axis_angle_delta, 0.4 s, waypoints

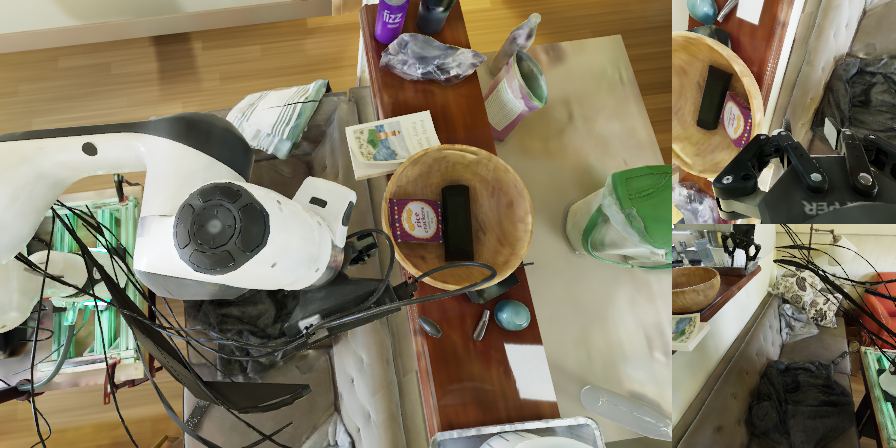R 708 -92 795, 31 -4 -95, -92 -27 -29, 46. Camera 681 -138 1354, 3 21 -98, 99 -13 0

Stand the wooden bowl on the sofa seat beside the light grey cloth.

position: 7.8 -0.3 -0.5; rotation: -0.21 -0.11 0.97 13.8; gripper: 4.6
